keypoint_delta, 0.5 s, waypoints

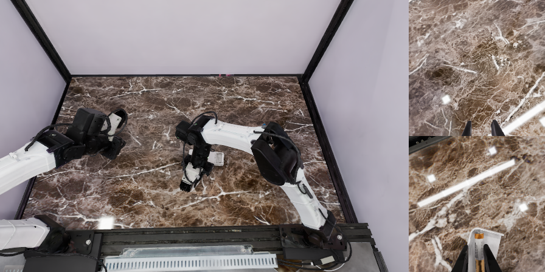R -21 811 301, -20 85 -49, -92 0 39, 14. L -268 702 401, 27 81 51, 88 0 -47, 20. Camera 838, 2 85 53, 100 -2 0

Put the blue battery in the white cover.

R538438525492504504494515539 L500500500496500503504500498
